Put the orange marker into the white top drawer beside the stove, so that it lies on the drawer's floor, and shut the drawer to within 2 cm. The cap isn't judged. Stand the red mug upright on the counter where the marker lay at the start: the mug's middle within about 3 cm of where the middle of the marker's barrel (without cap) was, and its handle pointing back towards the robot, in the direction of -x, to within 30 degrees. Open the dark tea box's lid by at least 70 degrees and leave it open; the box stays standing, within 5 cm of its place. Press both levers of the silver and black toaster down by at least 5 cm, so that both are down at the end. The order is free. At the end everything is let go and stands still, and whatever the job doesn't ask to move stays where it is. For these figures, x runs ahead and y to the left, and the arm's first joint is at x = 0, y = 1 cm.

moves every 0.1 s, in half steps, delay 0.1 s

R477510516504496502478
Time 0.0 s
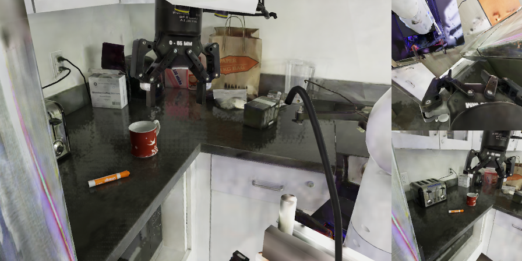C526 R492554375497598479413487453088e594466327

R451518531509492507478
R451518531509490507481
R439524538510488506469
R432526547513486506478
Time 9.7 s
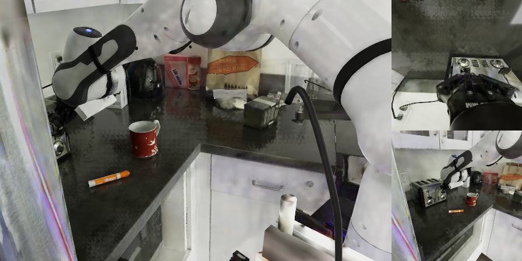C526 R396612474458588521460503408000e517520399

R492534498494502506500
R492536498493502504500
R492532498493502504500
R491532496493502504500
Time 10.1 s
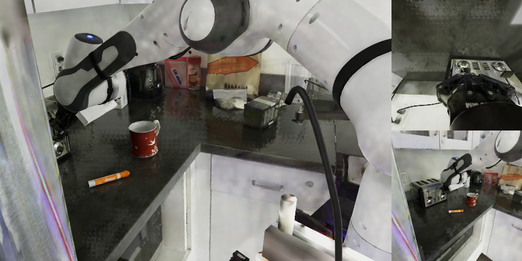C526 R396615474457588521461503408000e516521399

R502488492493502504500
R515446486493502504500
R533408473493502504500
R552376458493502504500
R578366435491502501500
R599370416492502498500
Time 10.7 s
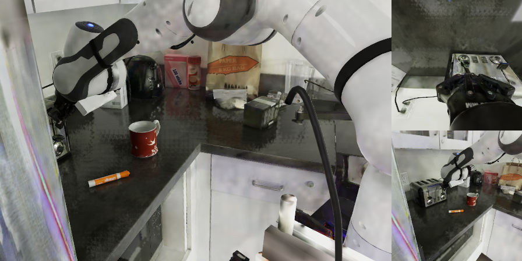C526 R396606474455586523460503408000e518517399

R590412424491502496500
R576452436491502496500
R556486453492502498500
R540502465490504499500
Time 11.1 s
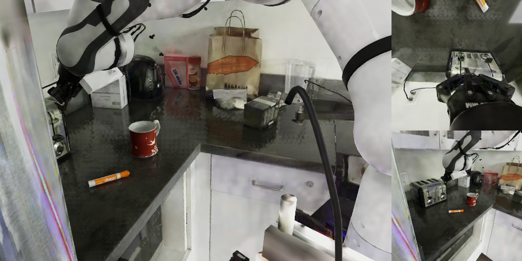C526 R404590468455587522461504408000e526499394

R529506471491504501500
R523500477492504502500
R520496479494502501500
R516498484
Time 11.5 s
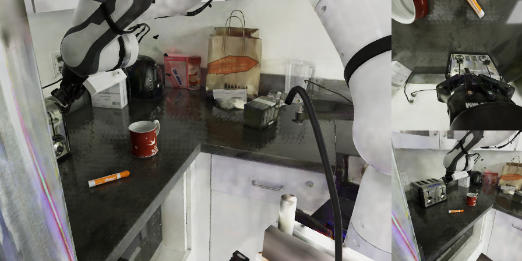C526 R406590466455587521460501408000e528496394

R511500487
R505504492
R499504498
R497504502
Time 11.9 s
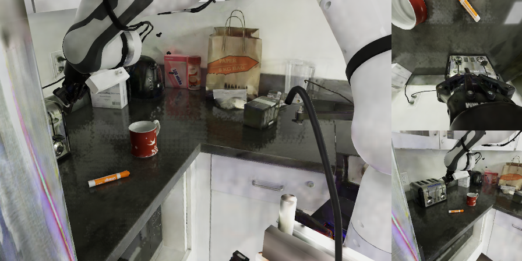C526 R408590464456587520460500409000e529494393

R496502505
R496502505
R496502505
R496502505
R495502503
R495502503
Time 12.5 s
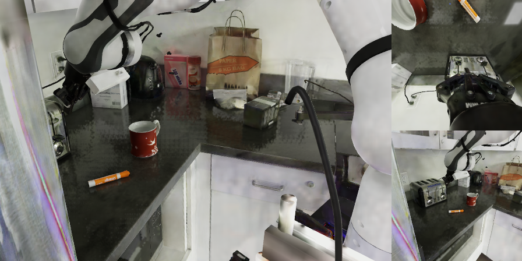C526 R409590463456588519460500408000e529493393

R495502503
R495502503
R495502503
R495502503
R495502503
R495502503
R495500503
R495500503
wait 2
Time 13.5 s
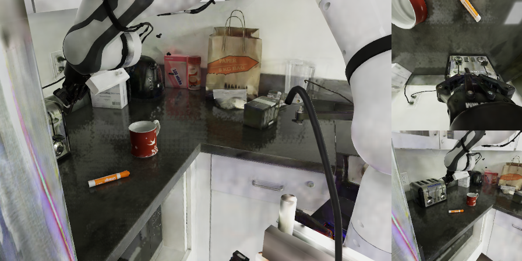C526 R408590464455587520460500408000e529494393

hold
hold
hold
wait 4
R532512502500502493514
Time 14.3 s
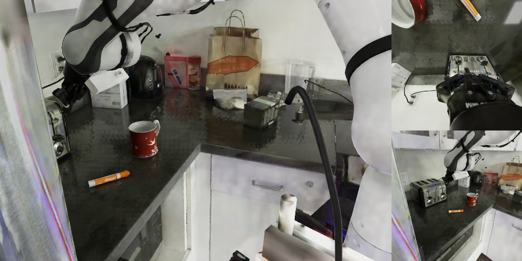C526 R408590464455587519460500408000e529494393

R559524505504504486509
R586534507506506483507
R583530502506504483500
R592524499508504482509
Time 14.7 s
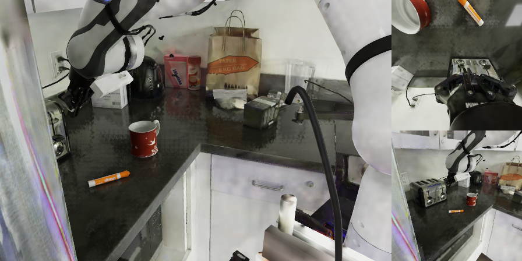C526 R412594466459589520459502409009e529494393

R600520497509506481509
R612522497511508480507
R596516494509508483500
R598516493509508483509
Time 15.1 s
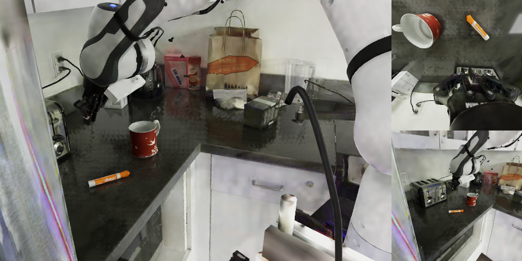C526 R423600468467592523459508409019e530492392

R601518494509508483509
R610520493510510482507
R593514492510508485500
R594514491510508485500
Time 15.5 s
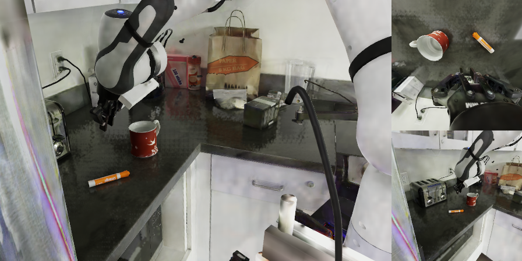C526 R435605469475593527458515411028e531489390

R596516490509508483500
R606520491509508483500
R589514489508508486500
R592514490508508486500
